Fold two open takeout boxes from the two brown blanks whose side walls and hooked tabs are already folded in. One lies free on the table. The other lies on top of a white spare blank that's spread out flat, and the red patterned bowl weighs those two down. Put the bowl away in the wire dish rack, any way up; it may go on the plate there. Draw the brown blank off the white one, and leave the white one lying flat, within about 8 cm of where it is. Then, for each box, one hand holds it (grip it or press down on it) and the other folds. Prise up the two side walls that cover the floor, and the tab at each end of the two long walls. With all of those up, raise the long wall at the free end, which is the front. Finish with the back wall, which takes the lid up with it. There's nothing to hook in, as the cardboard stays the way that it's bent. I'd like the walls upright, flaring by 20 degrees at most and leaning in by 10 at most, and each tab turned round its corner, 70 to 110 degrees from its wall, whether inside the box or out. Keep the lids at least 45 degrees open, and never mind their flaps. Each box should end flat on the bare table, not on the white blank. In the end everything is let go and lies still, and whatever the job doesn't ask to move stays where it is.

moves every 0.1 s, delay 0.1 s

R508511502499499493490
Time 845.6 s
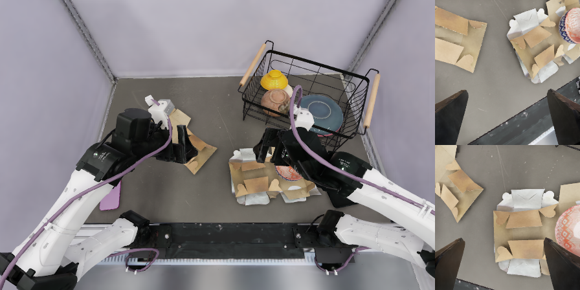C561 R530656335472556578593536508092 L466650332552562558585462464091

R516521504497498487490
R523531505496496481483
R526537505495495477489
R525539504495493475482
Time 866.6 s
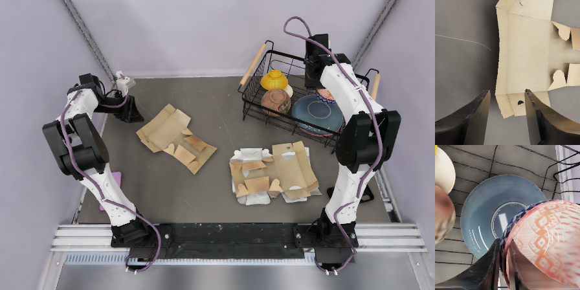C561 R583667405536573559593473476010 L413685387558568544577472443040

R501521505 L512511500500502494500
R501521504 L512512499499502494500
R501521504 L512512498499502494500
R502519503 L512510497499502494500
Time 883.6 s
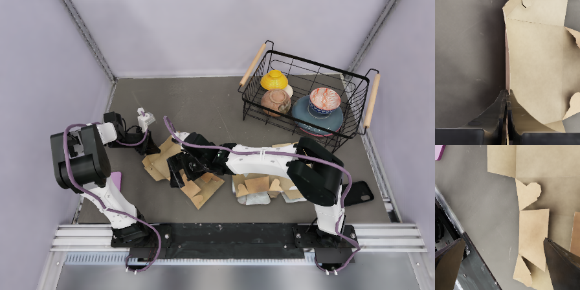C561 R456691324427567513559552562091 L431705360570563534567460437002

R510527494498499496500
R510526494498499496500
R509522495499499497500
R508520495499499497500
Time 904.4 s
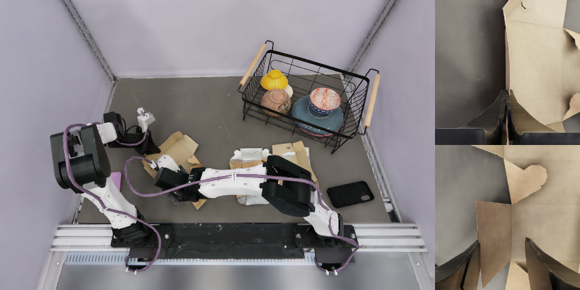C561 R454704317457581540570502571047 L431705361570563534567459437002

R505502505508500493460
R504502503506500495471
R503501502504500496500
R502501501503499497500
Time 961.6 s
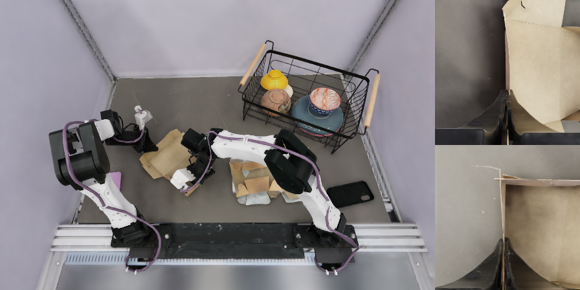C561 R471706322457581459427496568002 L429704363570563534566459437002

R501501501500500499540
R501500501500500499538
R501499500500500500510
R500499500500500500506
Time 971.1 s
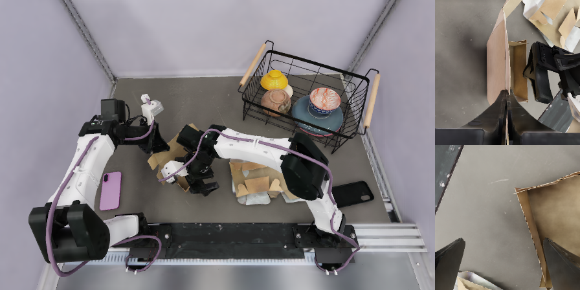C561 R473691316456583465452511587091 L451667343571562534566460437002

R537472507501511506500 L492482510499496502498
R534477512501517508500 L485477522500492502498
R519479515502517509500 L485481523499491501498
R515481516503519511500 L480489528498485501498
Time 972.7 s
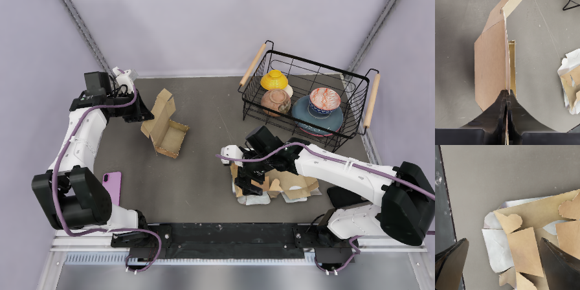C561 R512687317438579498514513598083 L433661372545566561589458480002

R509484519506515508500 L476492538506479498498
R510487519505515508495 L476491538506480497498
R513487518505515507495 L475492539506480496498
R518486519505518508491 L472491544506479495498
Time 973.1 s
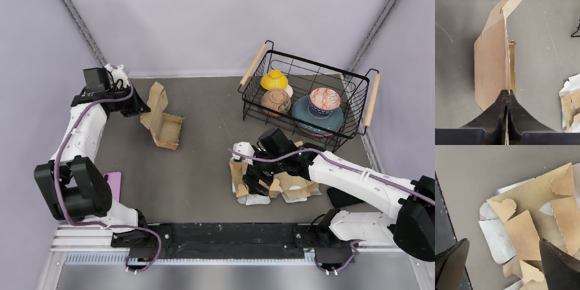C561 R518686319437577507528514595080 L429661380536565566590456495002

R522486520506521508494 L470491549506478494498
R519487519506519507500 L473490545506480494498
R520486519505520507495 L472491546507485494498
R522486520505520507495 L471492546507490493498
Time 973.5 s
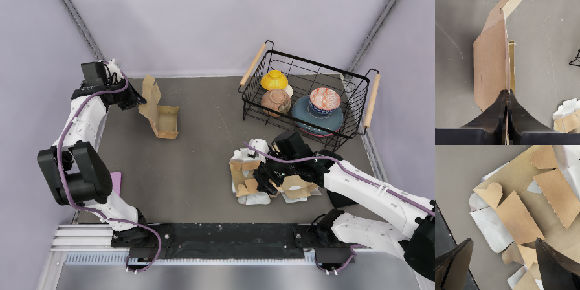C561 R526686320437575519544514589072 L423662391530564571586450509002

R521488519505518506500 L474491542508493494498
R524488518505520506494 L476499542508495492498
R525488517504520506495 L481505539507497491498
R523491515503518505500 L485502535508499492498
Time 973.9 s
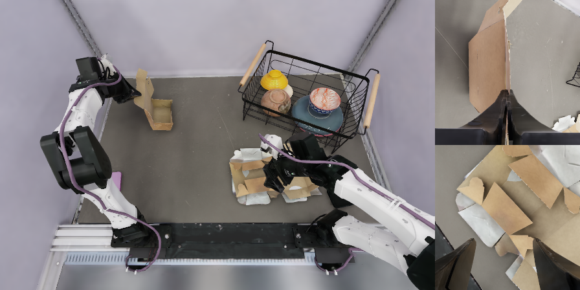C561 R533685323439573532559515579065 L416665401529562573582445514002

R528491515503520505495 L488502526508499495498
R531492514503522505495 L494500515507499497498
R538493514502525505491 L497496511508499499499
R541492515502527505494 L498501509506499500499
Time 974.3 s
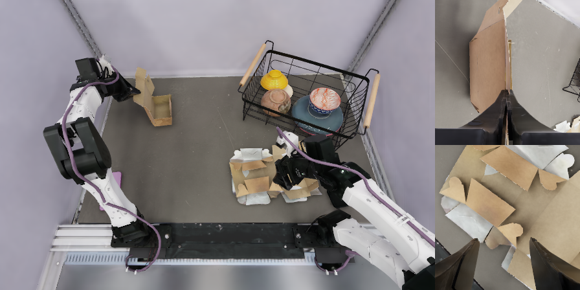C561 R543685325445571544574518565058 L413668407532559574579440514002

R541493514501526505491 L498504507505498500498
R540495512501526505495 L497505506504498500498
R539498511501525505492 L498503506504498500498
R537499511501524506495 L498501506504498500498
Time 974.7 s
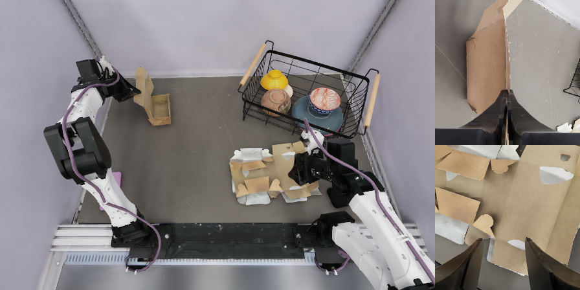C561 R557685329459570559590521539048 L413669407532558575579440512002

R523497509502515505500 L498500506504498500498
R519500510503511504500 L498500506503498500498
R516501510504508503500 L498500505503499500498
R517502512505508503500 L498500505503499500498
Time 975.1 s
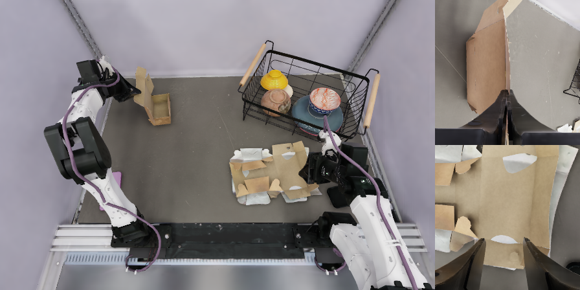C561 R566689329469571563595524519044 L413669408532557576579440512002

R514496514507506502500 L498500504
R510494516508501501500 L498500503
R508494517508498501500 L499499502
R508496516508497501500
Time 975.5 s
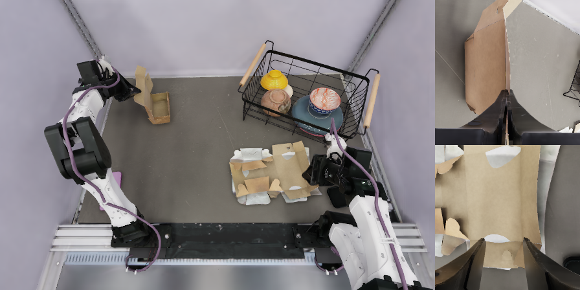C561 R570692329473571565596527511044 L412669409531555578579439511002

R509496516508497500500
R507495515509496499500
R507492516510496498500
R508493516510496498500
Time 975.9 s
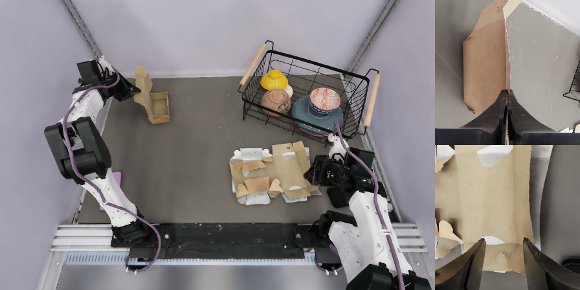C561 R572695329473572564595529509044 L412669409531555578579439511002

R508493515509496498500
R506492514508496498500
R504489514509496498500
R502488514509496498500
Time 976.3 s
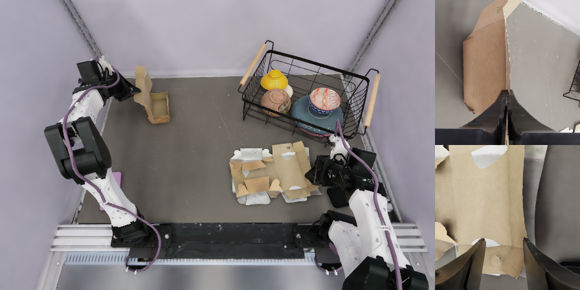C561 R574696330473571564595529509044 L412669409531555578579439511002

R502488513508496498500
R503489513508496498500
R502490511507497498500
R502491509506498499500
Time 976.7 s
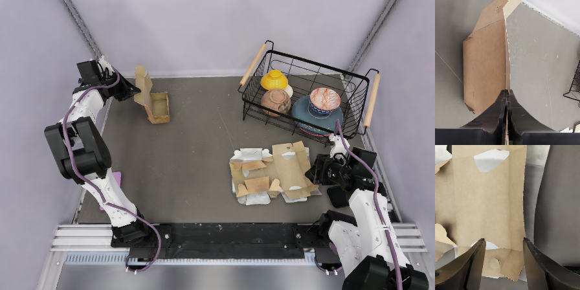C561 R574695331472570566595528512044 L412669409531555578579439511002

R501492507504499499500
R501494504
R501495503
R501496502
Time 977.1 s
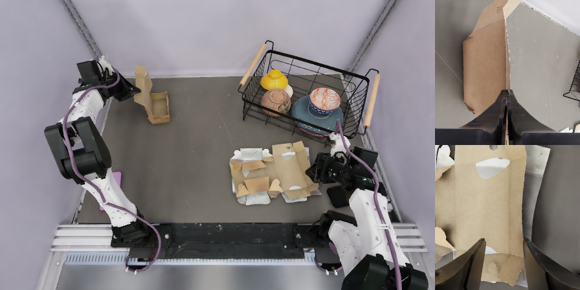C561 R574694333471567568595526515044 L412669409531555578579439511002

R501496502
R501496501
R501497501
hold
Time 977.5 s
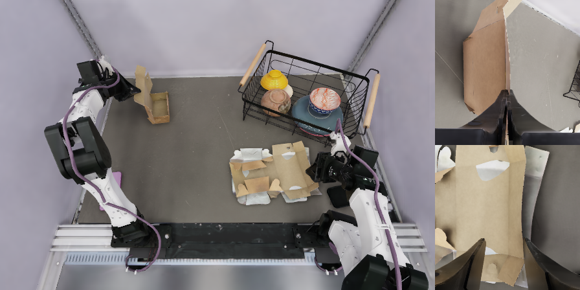C561 R574693333471567569595526515044 L412669409531555578579439511002

hold
R500501498
R500502498
R500502498
R500501498
hold
R500501498
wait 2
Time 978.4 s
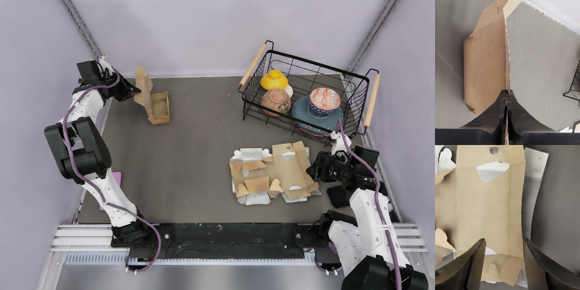C561 R574693333471567569595526515044 L412669409531555577579439511002

hold
hold
hold
R503509505 L500499500500500500528
R505518509 L499499500500500500528
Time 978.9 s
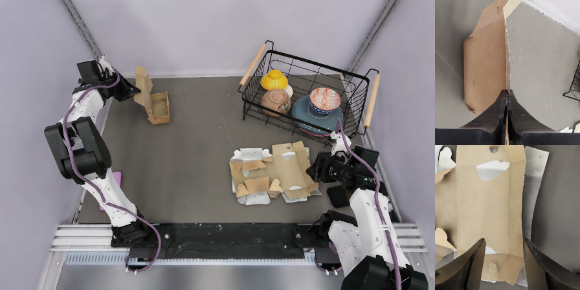C561 R574693333471567569595526515044 L412669409531555577579439511003

R503526513 L499499500500500500525
R499531514
R493529511501499500494 L492488495
R491522512504500499494 L484478490
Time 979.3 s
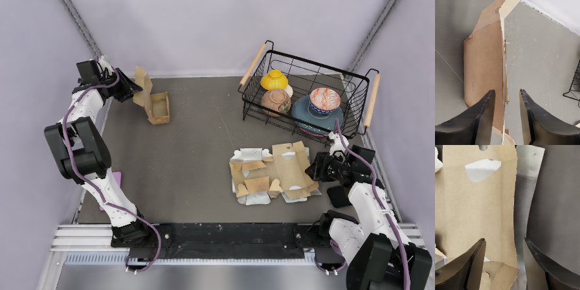C561 R575700336471569567595528513043 L412669409531555577579439512029

R493513510504500499495 L484478490
R497509507503502499500 L483471486
R500506504502502499500 L485468481
R500507501 L492470483501503500500
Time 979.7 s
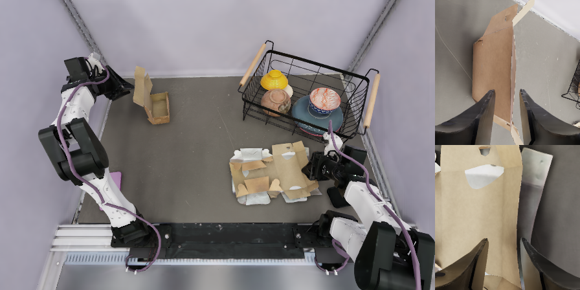C561 R573702338470567568595527515038 L405664407529556578578439515029

R499508498 L502475473502503501500
R498509496 L515482462502504501500
R498509496 L524484451502504501500
R499505498 L521481460504504501500
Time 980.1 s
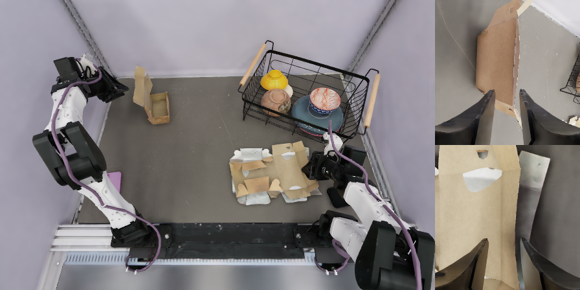C561 R573703339471566569595526515038 L403662400529557576577439516029

R500502500 L520482462504504502500
L519488462504504502500
L522496454502504501500
L518494463502504501500
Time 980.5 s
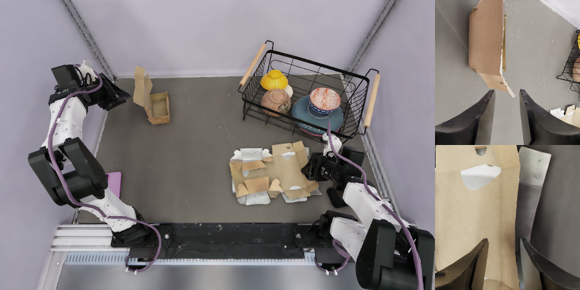C561 R573704339472567569596526514038 L409659389530557576578439515029

R500500499500500500462 L520491465503506502500
R500500499499500500462 L524494465502508503500
R500500499499500500476 L530502457499510502500
R501501498 L527502463499509502500
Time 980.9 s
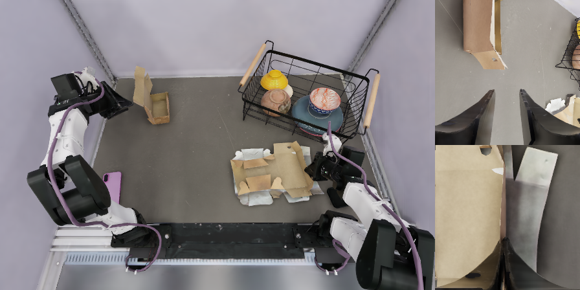C561 R573704339471566569595527514002 L413657379531557576579440512029

R501501498 L530501465500509502515
R501501498 L535505466499510502515
R501501498 L542510461498512502511
R501501498 L534507468499510502500
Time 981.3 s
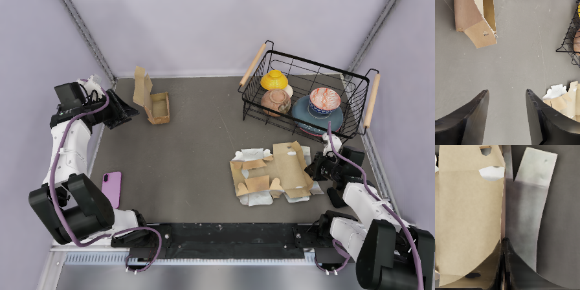C561 R573704339471566569595527514002 L420658369535558573581441508043

R501501498 L533507468499509502512
R501501498 L533508468499509503512
R501501498 L538512463497510503509
R501501498 L530511469497508503500
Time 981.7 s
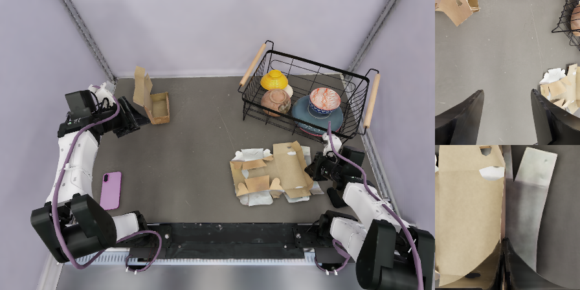C561 R573704339471566569595527514002 L429659361541559570581442502054

L528511469498507504512
L528513469497507504512
L534516463496508504509
L526512470497506503500
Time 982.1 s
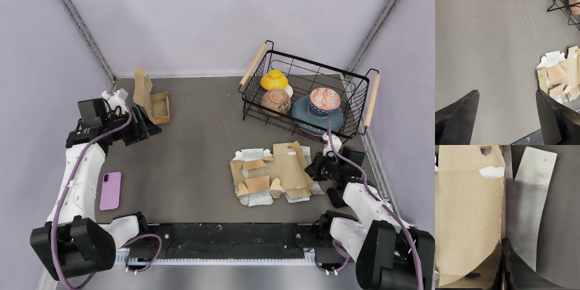C561 R573704339471566569595526514002 L439660353545561565583444495066

L525513470497505503513
L526516470496504503512
L532520465495506503509
L525516472496504502500
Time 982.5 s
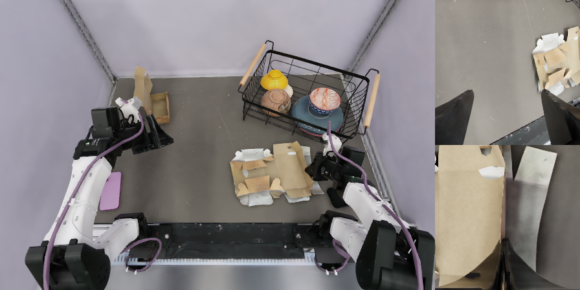C561 R573703339471566569595526514002 L448662344549563561583446488078

R499498499 L522520476496503502512
R499494499 L523526479496502503512
R498490499 L529533476495504503509
R498490500 L522524484498502503500
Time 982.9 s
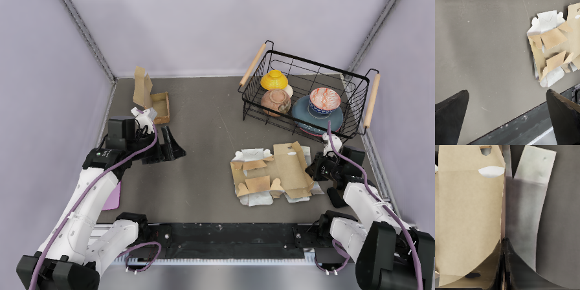C561 R573703338472568568596526514002 L457668335552566553583447484089

R496483502 L520523492501501502500
R494476504503499501499 L520524497502501502500
R493471506504499502499 L524530495502503502500
R493470509506499502499 L521527496501503502500
